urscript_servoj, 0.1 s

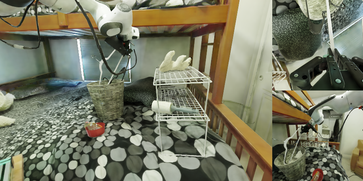R joints 28 26 -9 -82 53 138 -26, 748 367 460, 37 66 -66, -38 75 53, 9. Camera 219 -481 510, 57 77 -30, 80 -60 -1
servoj([0.4807, 0.4459, -0.1564, -1.4364, 0.9182, 2.4072, -0.4511])
rq_move(228)

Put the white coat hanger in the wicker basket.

servoj([0.5697, 0.5112, -0.2155, -1.4193, 0.7941, 2.5195, -0.2302])
rq_move(254)
